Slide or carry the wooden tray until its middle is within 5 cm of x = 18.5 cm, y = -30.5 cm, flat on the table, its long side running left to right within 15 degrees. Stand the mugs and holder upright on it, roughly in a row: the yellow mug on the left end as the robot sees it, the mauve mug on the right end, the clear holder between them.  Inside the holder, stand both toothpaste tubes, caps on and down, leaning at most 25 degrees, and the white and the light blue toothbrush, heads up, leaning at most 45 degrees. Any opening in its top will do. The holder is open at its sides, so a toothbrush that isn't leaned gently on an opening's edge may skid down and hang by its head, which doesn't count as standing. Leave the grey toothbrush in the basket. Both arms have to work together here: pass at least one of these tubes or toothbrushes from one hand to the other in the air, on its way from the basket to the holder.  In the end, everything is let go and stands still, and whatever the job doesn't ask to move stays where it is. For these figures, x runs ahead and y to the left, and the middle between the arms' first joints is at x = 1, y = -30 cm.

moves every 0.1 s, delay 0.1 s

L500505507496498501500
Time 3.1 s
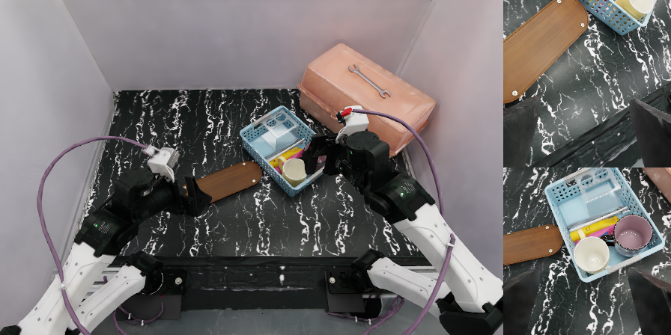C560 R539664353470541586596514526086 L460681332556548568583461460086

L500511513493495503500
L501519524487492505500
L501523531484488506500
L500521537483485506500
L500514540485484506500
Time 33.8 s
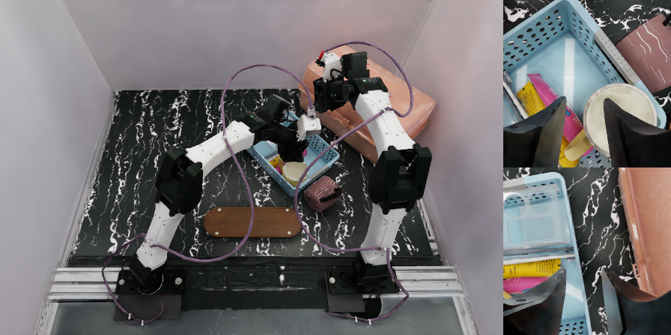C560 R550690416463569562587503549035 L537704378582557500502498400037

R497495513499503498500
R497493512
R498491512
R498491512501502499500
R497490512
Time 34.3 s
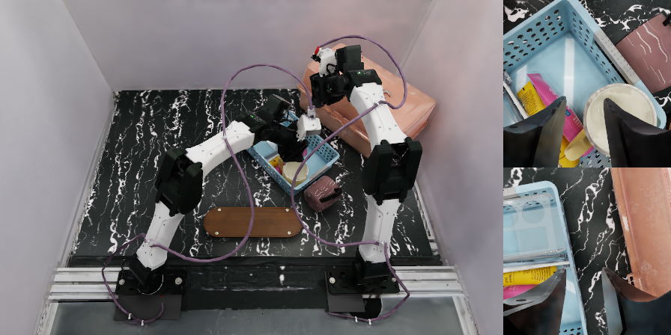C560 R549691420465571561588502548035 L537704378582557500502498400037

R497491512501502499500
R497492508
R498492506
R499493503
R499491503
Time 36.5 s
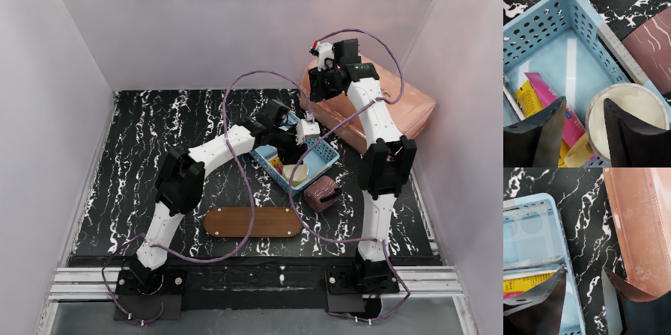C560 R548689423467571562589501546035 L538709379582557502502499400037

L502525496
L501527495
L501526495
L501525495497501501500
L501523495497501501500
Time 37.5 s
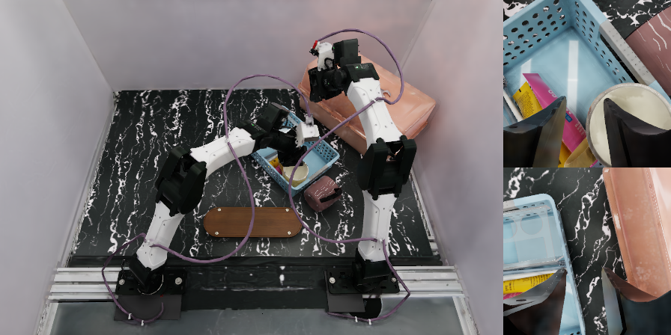C560 R548689424467571562589501546035 L538713379583556502502500400037

L500512496498500501464
L501502499499500500477
L500503501501500501487
L500503501501500501487
L500503501501500501487
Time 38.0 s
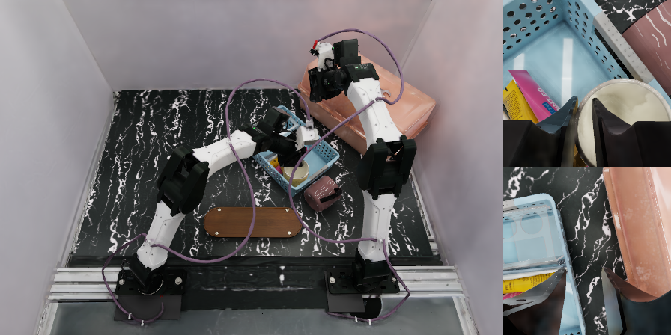C560 R548689424467571562589501546035 L538716377582557500502497400014

L500503501
L500503501
L500503501
L500503501
L500503501
L500503501
L500503501
L500503501
R502499492497502502500 L500490501502500500490
R504499483494504505500 L500477500502500499490
R506497471490507509500 L501463503503500498490
R508491462488509512500 L503448506504500496490
R506482463490508512500 L503443508505500495490
R508477463491509513500 L505431510507500492490
R509480463491509513500 L504424509507501490490
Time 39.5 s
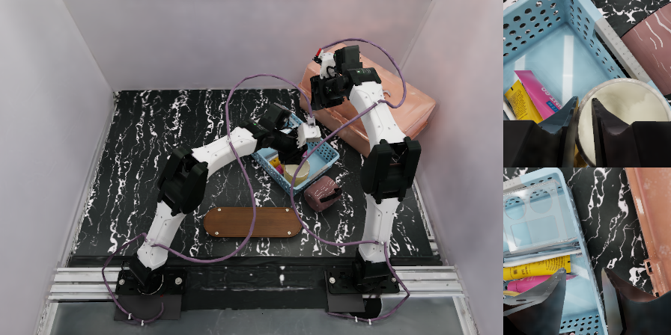C560 R548692415466576555591513539035 L538712378581558501503498400013

R508487460488509513500 L503420509507501489490
R508490459487509514500 L499415505508501488490
R507489459487509514500 L494415500508501488490
R507489458486508514500 L490416494507501488490
R504488468490506511500 L489420494506501489490
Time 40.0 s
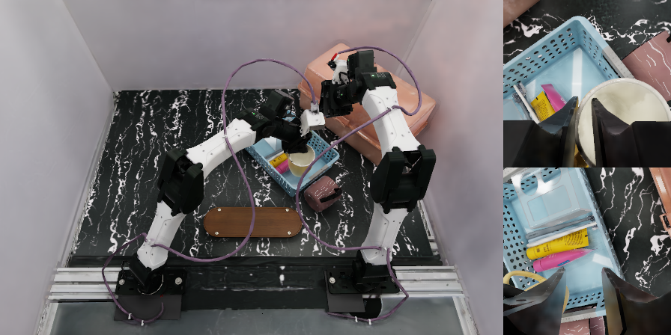C560 R552690404461578550592529527035 L540700380584555503503502400013

R501489479494504508500 L491419496508501487490
R499492486496502505500 L493419498509501487490
R499493489497501504500 L494424498508501487490
R500493491498501503500 L495429498508502488490
R502492481494503506500 L482431490507502489490
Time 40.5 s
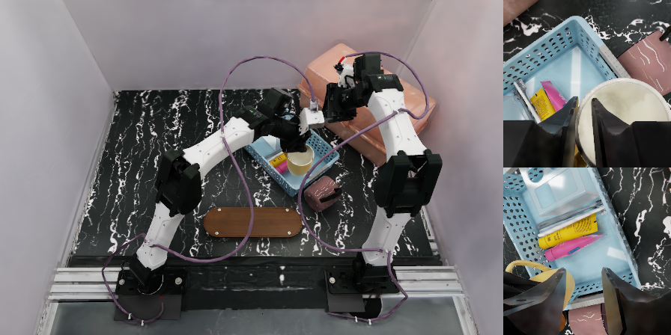C560 R552688399459578547591535521035 L539697379583555504503502400013

R505492472492505508500 L470434482506502489490
R507492465489507510500 L460444473505502491490
R506493473492505508500 L469461475503502493490
R504494474491505509500 L473480477502503496490
R502497473490505510500 L474495478501503498490
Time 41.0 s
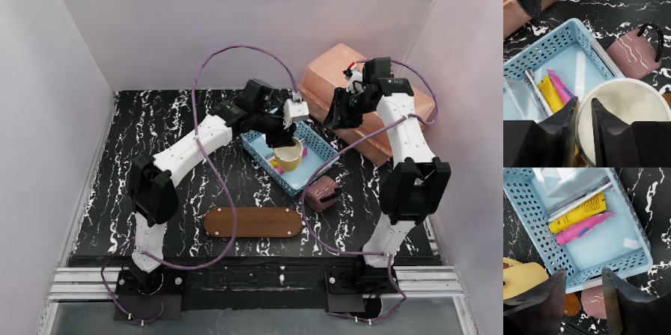C560 R554686391455578543589544513035 L528681374587549507504506400013

R504500467487507511500 L466505474499503500490
R503498473490506509500 L471498479
R503495473491506509500 L471489479501502497490
R502495472491505510500 L471487476502503497490
R503496468488506511500 L464495470500503498490
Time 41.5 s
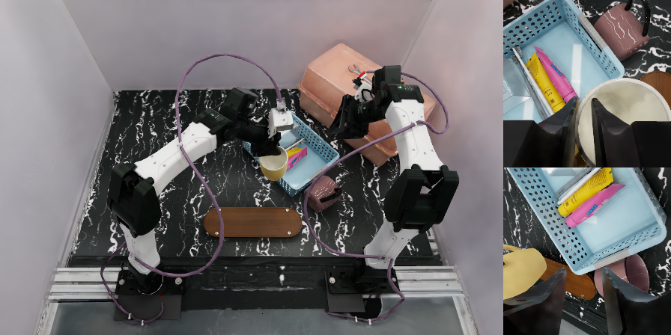C560 R556685382451578539585553501035 L516684368585552506504504400013

R503497474490505509500 L472495476500503498490
R502497474490505510500 L471498475499503499490
R501499472489505510500 L470501474498503500490
R503499467487506512500 L463507468496504501490
R502498474490505510500 L469505472496503501490
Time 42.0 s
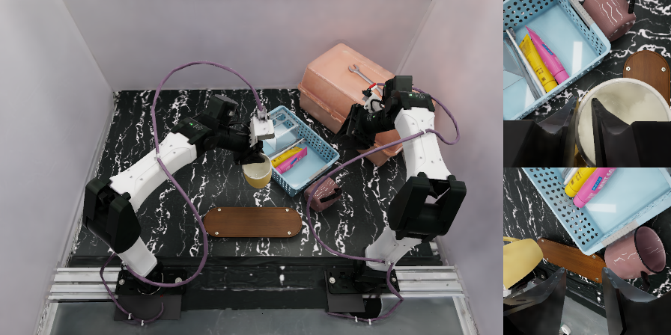C560 R558685373445577534578561488035 L504683361585553506505504400013

R502499474490505510500 L469503471496504500490
R501501474489505511500 L469505469496504500490
R502503470487506512500 L463510465495504501490
R502502476489505510500 L470509469495504501490
R502503476489505510500 L472512469495504501490
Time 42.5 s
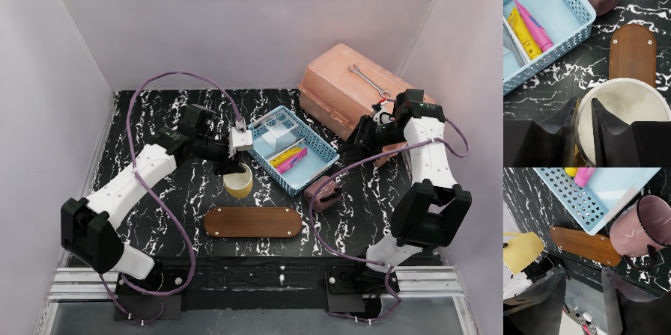C560 R561686364440574530570567474035 L491684354583555507505504400013

R501505476489505511500 L472518469494504501490
R503508472487506513500 L466526466492504502490
R502505478490504511500 L474521471493504501490
R502505477490504511500 L484527475494504500490
R502507475490504512500 L492536479495505499490
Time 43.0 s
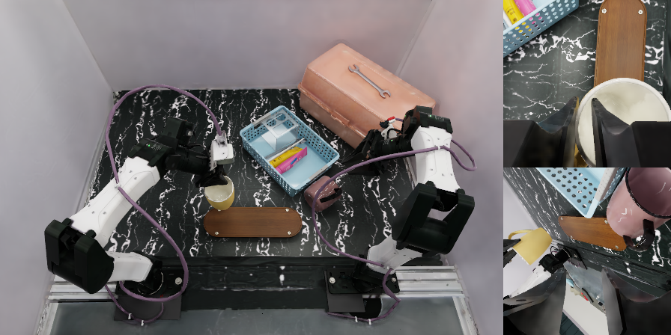C560 R563689357435572527560569460035 L479689347582558506506502400013

R503509473489505513500 L494542481494504498490
R503516474486505511500 L496537488496503498490
R501519478485504509500 L501525494498503496490
R500518482486502508500 L504514496500503495490
R499518488487501505500 L505508496499503495490
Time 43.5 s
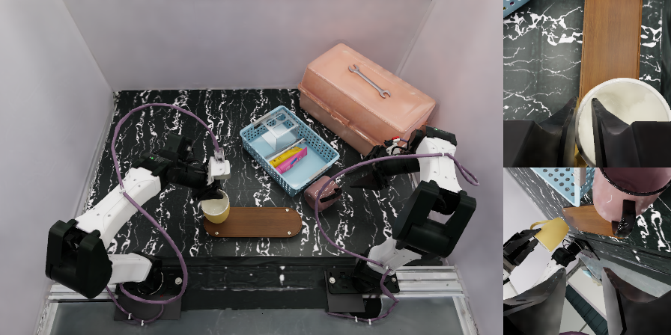C560 R566695349431568523550568446035 L476702343580560503504499400013

R500519493488500503500 L504506494498503496490
R499519494488499502500 L503504493497503496490
R500519496488500500500 L502505492496503497490
R501518496489500499500 L502505491496502497490
R500515496491500499500 L502505490495502497490
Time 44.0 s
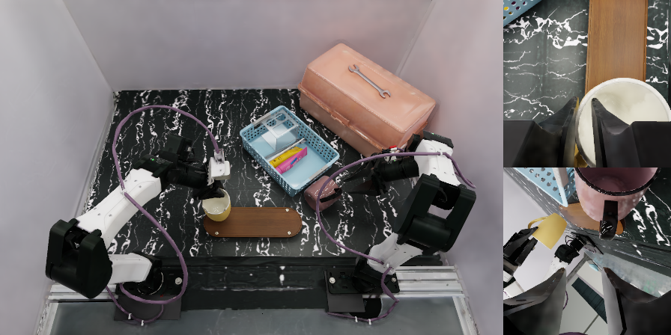C560 R566700348429568518547564440035 L477702344581558504503502400013

R500514496491499499500 L502505491495502498490
R499515496490499500500 L501502494497502498490
R499516496490498500500 L501501496
R499516496490498500500 L500502497
R499512495491498500500 L500502498
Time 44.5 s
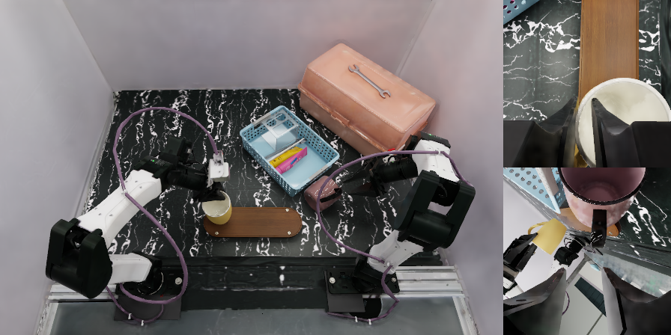C560 R566703348430570515547561436035 L477703342583556500501499400013

R498509495493499500500 L499502499
R498507495493499500500
R498506495494499500500
R498506495494498500500
R498505495494498500500
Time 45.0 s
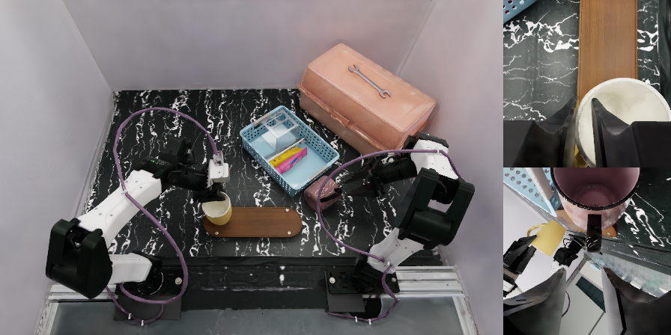C560 R567705348431571514548559435035 L477703342583556500501498400013

R498505495495499501500
R499503496496499501500
R499500496
R499499497
R499499498
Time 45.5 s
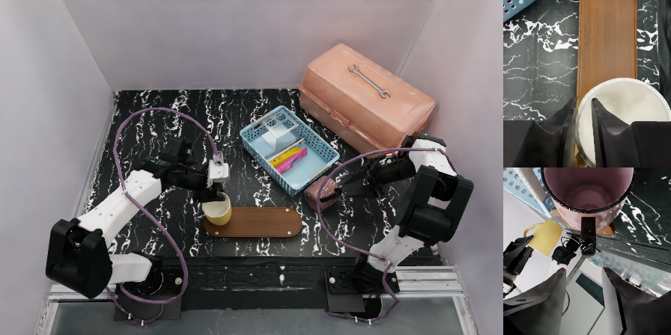C560 R566707347431571510548557433035 L477703342583556500501498400013

hold
hold
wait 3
R495505499501501499500 L500505499
R490510497501502499500 L500511498
R487514498502502498500 L500515497
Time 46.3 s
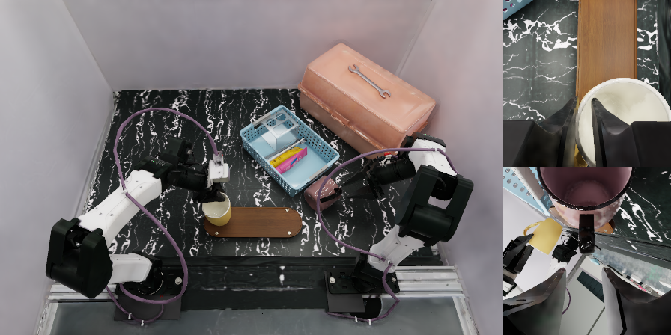C560 R565707346430571508548555432035 L477704341583556499501497400013

R488513502504503498500 L501514500
R490510508507503497500 L502509503503499499490
R492509510507503498500 L503505506504499499490
R494505511506502498500 L503502506504499499490
R495504511506502499500 L502503505503500500490
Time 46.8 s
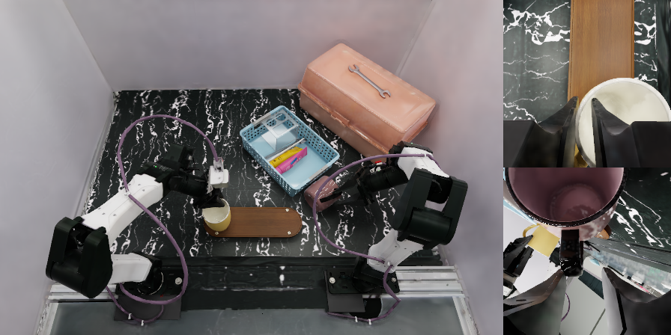C560 R560713344431572507548553430035 L477709340582557498501495400013

R495503510506502499500 L501503504
R494504508505502500500 L501503503
R495502508505502500500 L501503503
R495501508506502500500 L501503503
R495501509506502500500 L501503503
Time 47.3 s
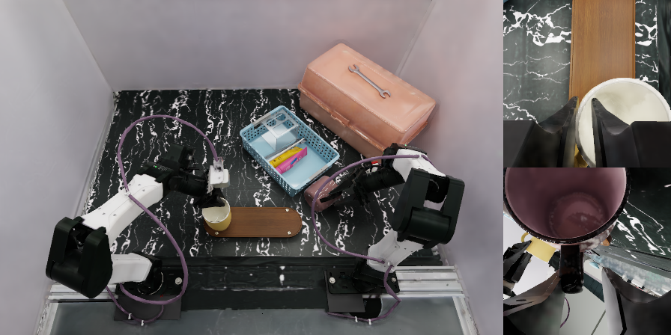C560 R558716345432573507549553430035 L477709340583556498501495400013

R493502508505502500500 L501503503
R495499508506501500500 L500503503
R497498508506501501500 L499503503
R499496508506502501500 L499504502
R499496507505502501500 L499504502
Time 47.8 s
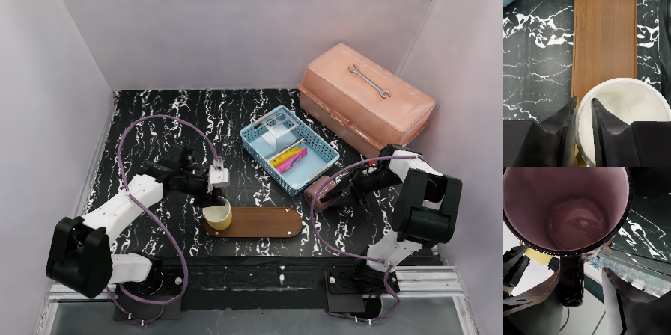C560 R557717345432573507549553430035 L477709340583556499502496400013

R499496507505502501500 L499504502
R499495506505501501500 L498504502
R499495506505501501464 L498504502501499501524
R499496504504501501464 L498504502501499501524
R499497503502501501476 L498504501501499501522
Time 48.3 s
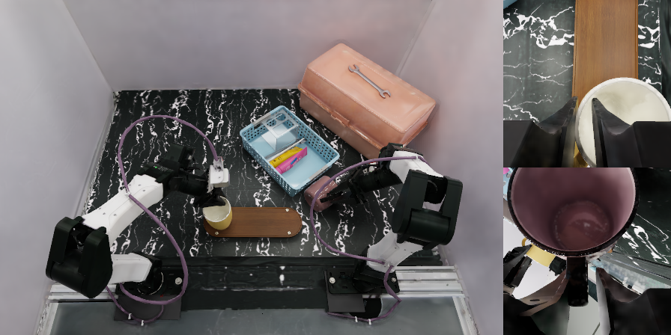C560 R557717346432573510548555432019 L477709341584555500501498400024

R500499502501500500486 L497503498
R500499502501500500486 L497502497498499503500
R500499502501500500486 L497502497498499502500
L497502497498499502500
L497501498
L498501497
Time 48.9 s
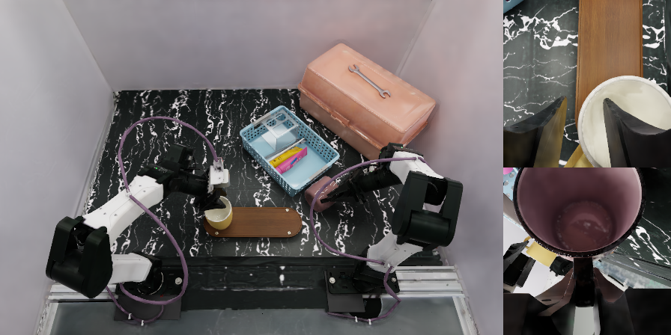C560 R557716346432572511548555432014 L478709341584555501502499400036

L498501498
L499500498
hold
hold
hold
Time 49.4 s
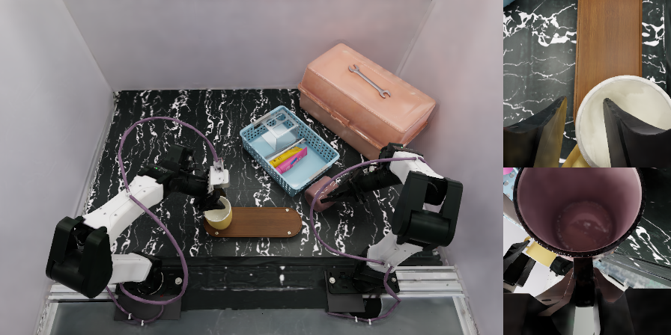C560 R557716346432572511548555432014 L477710341583556501502498400036

hold
L501497501
L501497501
L501497501
R503490496 L501485501
R507482491 L502473501
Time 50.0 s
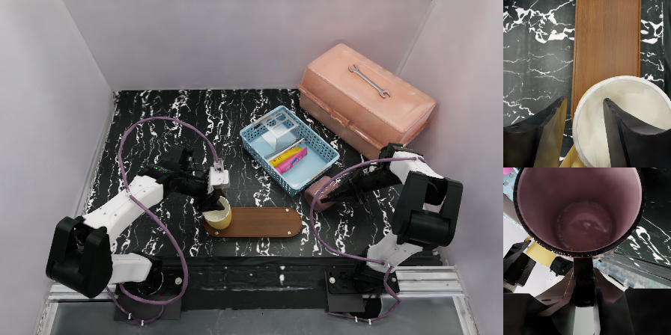C560 R557716346432572511548555432014 L476710340582557500502497400036

R510474488504497500490 L502456502
R512467484507494499490 L502441504503500498500
R512468484512489499490 L495446514504496502506
R509470482514486498490 L487457522505491505506
R505479484511487499490 L486476520503490506500
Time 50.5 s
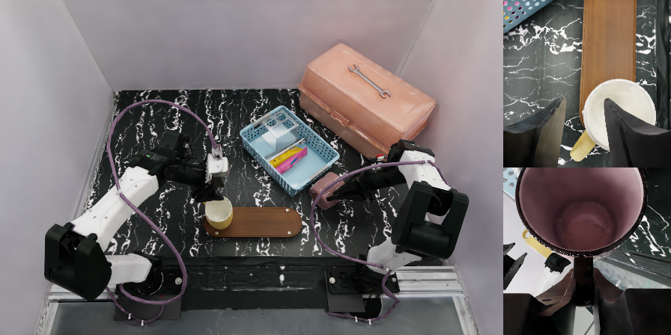C560 R560708345433572516552561441014 L477695343582557503503500400039

R504480484512486499490 L482486527503487509500
R505479485513486499490 L480490534503484510500
R505481488512488499490 L483490534504486508500
R502481489514487499490 L481488539506484508500
R498484488515486500490 L479487541507483509500
